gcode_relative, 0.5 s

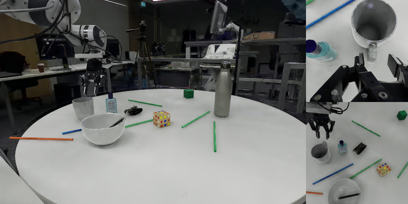R 570 260 110, -46 -29 -84, -54 84 0, 46. Camera 54 -564 326, 74 61 -28, 63 -78 -2

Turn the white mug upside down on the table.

G91 G1 X-4.2 Y-2.5 Z-39.3 A0.0 B0.0 C0.0 S45.8
